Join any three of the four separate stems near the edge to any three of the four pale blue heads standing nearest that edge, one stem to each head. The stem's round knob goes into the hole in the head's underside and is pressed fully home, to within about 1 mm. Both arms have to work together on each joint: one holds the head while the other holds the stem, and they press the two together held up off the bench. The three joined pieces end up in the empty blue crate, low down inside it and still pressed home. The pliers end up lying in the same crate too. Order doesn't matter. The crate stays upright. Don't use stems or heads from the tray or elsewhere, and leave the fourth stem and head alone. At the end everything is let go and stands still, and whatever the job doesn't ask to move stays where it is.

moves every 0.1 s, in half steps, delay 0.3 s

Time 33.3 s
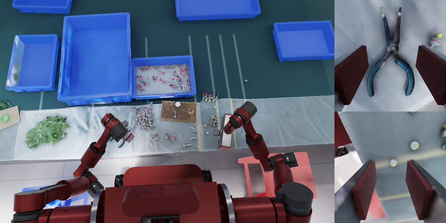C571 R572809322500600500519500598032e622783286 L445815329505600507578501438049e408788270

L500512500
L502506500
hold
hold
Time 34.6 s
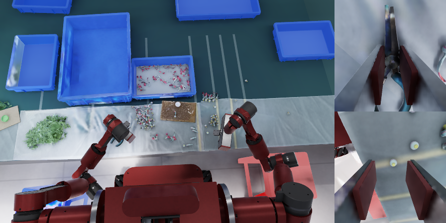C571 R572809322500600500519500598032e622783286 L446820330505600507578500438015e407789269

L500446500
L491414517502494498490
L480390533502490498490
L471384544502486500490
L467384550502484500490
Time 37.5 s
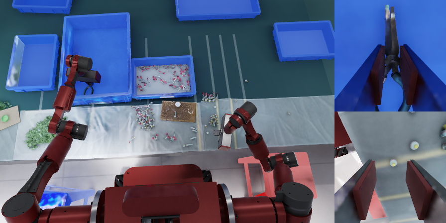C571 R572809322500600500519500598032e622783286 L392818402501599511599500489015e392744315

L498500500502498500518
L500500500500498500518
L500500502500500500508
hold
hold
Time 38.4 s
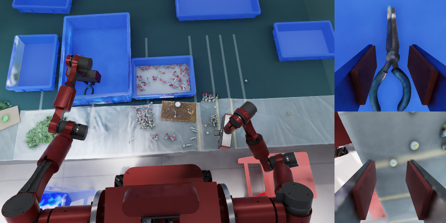C571 R572809322500600500519500598032e623783286 L392818402501599511599500490032e392744315

R514546503500500500493 L517444489
R508536500 L525410486
R504526498 L533386482
R500518500 L548382473500504500500
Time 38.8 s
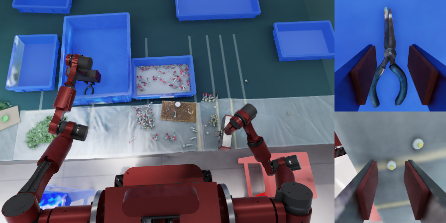C571 R574816322500600501519500598027e626784282 L394814402501599512599500489032e393745315

R500512500 L558388466500508500500
R500508500 L581414455502516498500
R500504500 L600438444502522498500
R500502500500500500475 L612470437502528498500
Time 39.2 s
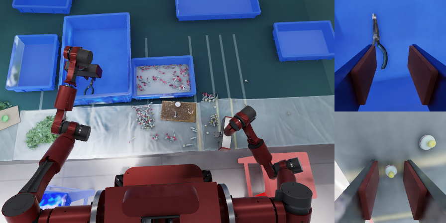C571 R575821322500600500519500598026e627785279 L400794398501599511599500488032e395745315

R500502500500500500475 L616492435504530496500
R504502500500502500491 L618502431502532496500
R502498498500502500491 L620502431502534498500
R502500500500500500491 L620502431502532498500
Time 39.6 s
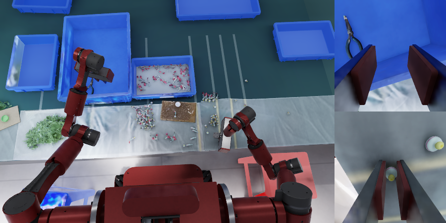C571 R574821321499600500519500598011e627785278 L423779386505599513596499471032e406750312

L618504431502532496500
R500474500 L618510431502532496500
R500446500 L616514431502530498500
R492424507501498516491 L616522431504530498500
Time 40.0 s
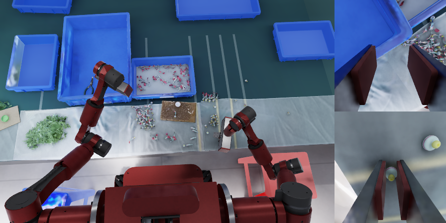C571 R574821322499600500519500598011e627785279 L448779371510599513586498449032e418757306

R485416511502494532491 L614530431504530496500
R481432515503492542491 L612538431502528496500
R479450517505492548491 L610542431502526498500
R481456515503492550491 L610544433502526498500
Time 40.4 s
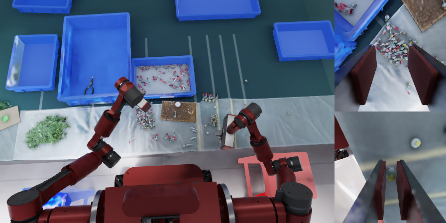C571 R574812322495600500519501598011e627783282 L469782359513598513574499433032e429762300

R481458513503492550491 L610544433500526498500
R481458515503492552491 L610542431502526498500
R481458515503492552491 L610544431502528498500
R481456513503492550491 L610544433502528496500
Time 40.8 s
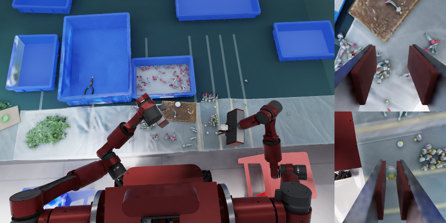C571 R569798326457590501510503599011e631783277 L496791343519598512557499418032e439767290

R481456513501490550491 L608542433502526496500e557502447
R479456515501490552491 L590548445502520498500e555502445
R479454515503492552491 L575550459500514498500
R483460513503494542491 L545552481500508500500
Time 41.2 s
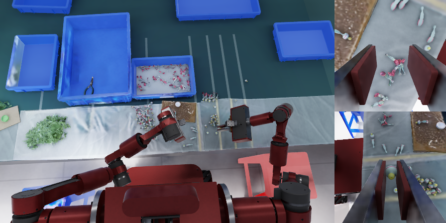C571 R565788329427568499501503600011e632786270 L519801329522597509539500408032e447769282

R485468511502494534491 L522550497e520504469
R492482505501496520491 L508528500e518504473
R498496502 L504506496
hold
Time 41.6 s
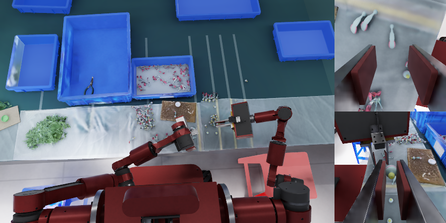C571 R561780332408540495494500600011e627788268 L532811323524597508531501405032e455769275

hold
hold
L508508504500498500495
L516518507500494500495
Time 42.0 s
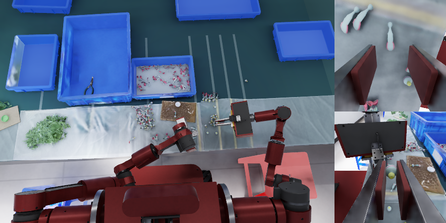C571 R561778332406534494493500600011e625788268 L533814322523597508531500405032e457769272

L520520507500494500495e523492481
L518520507500494500500e527490478
L512512501
L504502500
hold
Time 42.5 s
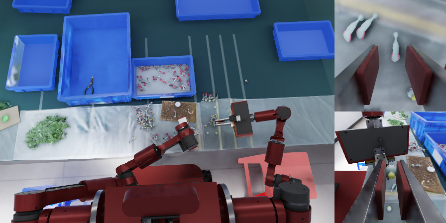C571 R561778332406534494493500600011e625788268 L536817324523597509534501406027e459768271

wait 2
L498504500
L498504498
L498506496
L498506496
L500506498e511502481
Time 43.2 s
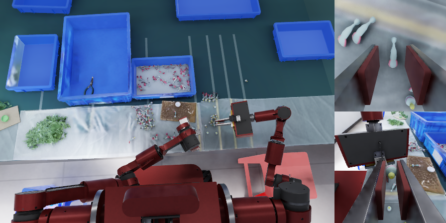C571 R561778332406534494493500600011e625788268 L537818324523597509535500406026e461768269

L500506500e513500481
L502504498
L500506500
L500506500
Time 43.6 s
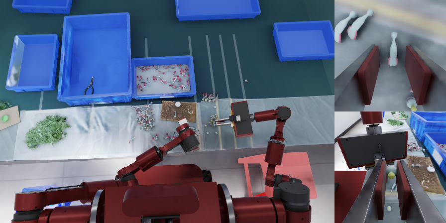C571 R561778332406534494493500600011e625788268 L536820324523597509535501406026e461768268

hold
L500502500
L500504500e507500488
Le509500489
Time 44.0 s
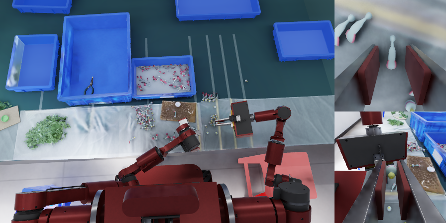C571 R561778332406534494493500600011e625788268 L537820324524597509535500406026e462768266

L500504500
L502504500
L500500500
L500500500
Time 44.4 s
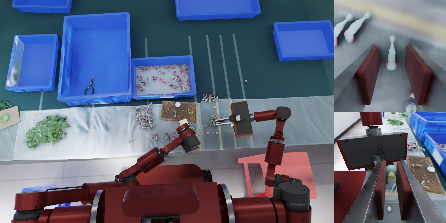C571 R561778332406534494493500600011e625788268 L537820324524597509535500406026e463768265

L500500500
L498498498
L498496498
hold
hold
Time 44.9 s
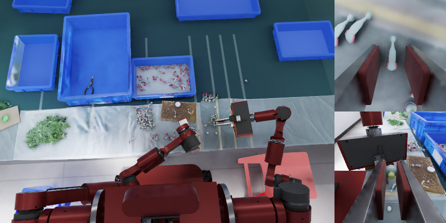C571 R561778332406534494493500600011e625788268 L537820324524597510536500407025e463768265

hold
L500500500500500500475
L500500500500500500475
L500500500500500500493
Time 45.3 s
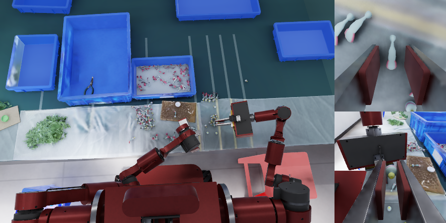C571 R561778332406534494493500600011e625788268 L537820324524597509536500407025e463768265

L500500500500500500493
L500500500500500500493
L500474500
L500450500
L490440507503506482493
L479436513508512464493
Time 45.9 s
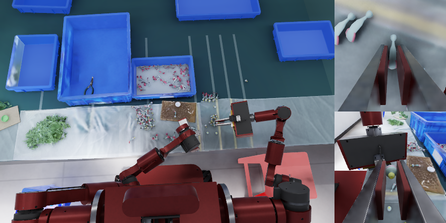C571 R561778332406534494493500600011e625788268 L536820324523597509536501407009e463769265

R480508499 L469452514509514458493
R462514498 L467468514509516454493
R436526496 L467470516509514452493
R418534495 L467470514509514454493e443540476
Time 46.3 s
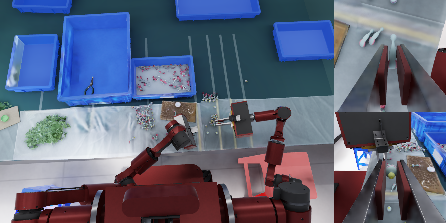C571 R561778332406534494493500600011e625788268 L535808325536592511531500405009e460772263

R412536493 L469468514509516454493
R412534493 L469468516507516454493
R430528494 L471472514506512462493
R448520497 L475476512506508468493
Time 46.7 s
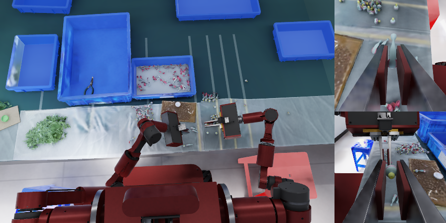C571 R548783332406534494493500600011e618791266 L528801328566574510518498402009e447782258

R474510498 L488488505503504482493
R492502500 L496498504
hold
hold
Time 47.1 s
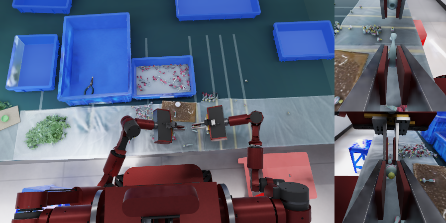C571 R534789331406534494493499600011e610793263 L523795330586551505507499400009e437787257

hold
R488506501
R476512503
R474512502
R478510503
R482506501
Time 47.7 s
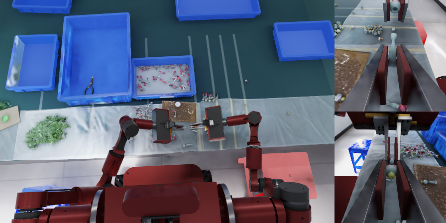C571 R531790331406534494493500600011e608793263 L521796331586550506507499400009e436787256

R484504499
R486504499
R488506499
R488506499
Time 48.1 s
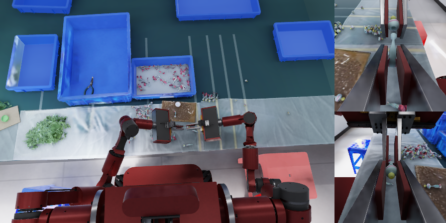C571 R527792331406534494493500600011e605794263 L521796331586550506507499400009e436787256

R486504499
R492502500
hold
hold
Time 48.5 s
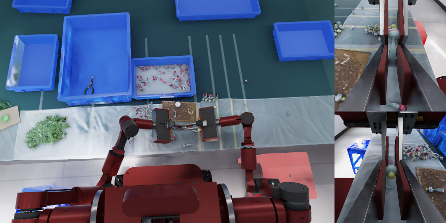C571 R524793331406534494493500600011e604794263 L521796331586550506507499400009e436787256

hold
R500500500500500500514
hold
R500500498500500500506
hold
R502498500500500500506
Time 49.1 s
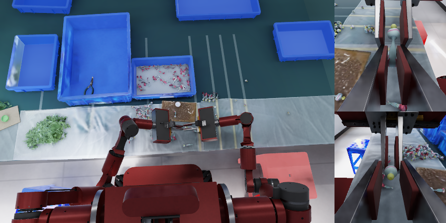C571 R524793331406534494493500600018e604794263 L521796331586550506507499400009e436787256

R504498500500500500506
R516494501 L477492519498494506493
R530490502 L453484539495486512493
R548484503498500498500 L426474564493478518493
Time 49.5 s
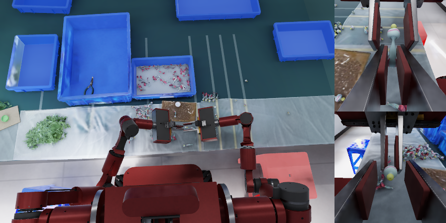C571 R524794331406534494493500600029e604794263 L522796331586550506507499400009e436787256

R562480504 L407466580491472521493
R566494504499504484500 L400460588491470521493
R564510502500506472500 L398462588491470521493
R550520501500506466500 L398464588491470523493
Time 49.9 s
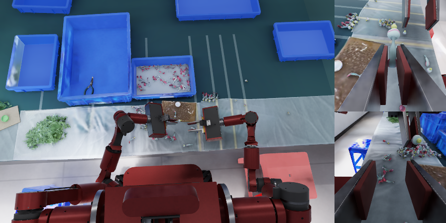C571 R531791331406534493493501600031e608793264 L511791340580558513519495402009e435785263

R538524500498506466500 L396462588491470523493
R532524500498506466500 L396468590493472522493
R532526500498506464500 L394474590493472522493
R532524500498506464500 L394482590491474519493
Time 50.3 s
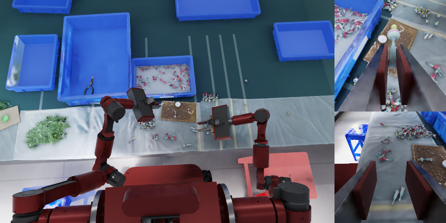C571 R542793332415552497498503600031e616791266 L489783358566571525542493409009e431778278

R532524500500506466500 L394486590493478518493e443450573
R532524500500506466500 L390492591493478516493e438450566
R532524500498506466500 L390496591493478516493
R532522500498506466500 L396514588495480514493
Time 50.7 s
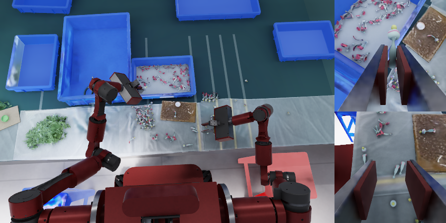C571 R549799331431572499503504600031e620789271 L467779377548582531560495420009e424768294

R532522500498506466500 L399532584495482514493
R534524500498506464500 L418570569495488510493
R532524500498506464500 L435600552498492506493
R532522500498506466500 L454618535498496504493
